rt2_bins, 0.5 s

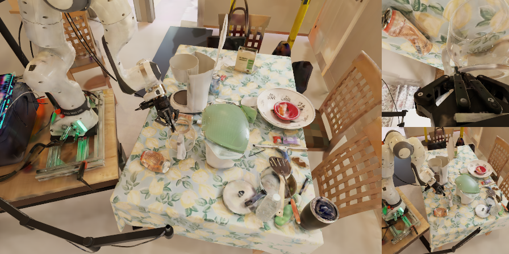R 423 -166 139, 24 -70 -67, 93 37 -6, 5. Camera 343 -814 932, 16 62 -77, 97 -24 1

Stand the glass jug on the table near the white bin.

0 129 128 127 127 128 128 255
